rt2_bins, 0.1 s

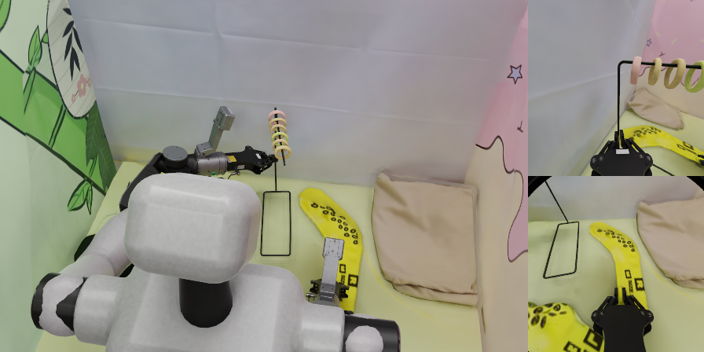R 356 -187 27, 74 -6 -67, -7 -100 0, 9. L 616 -9 155, 47 -84 -26, -84 -52 14, 4. Camera -360 -133 1241, 64 10 -76, 15 -99 0

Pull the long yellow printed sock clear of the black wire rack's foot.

0 126 128 128 128 128 122 255 128 128 128 128 128 128 255
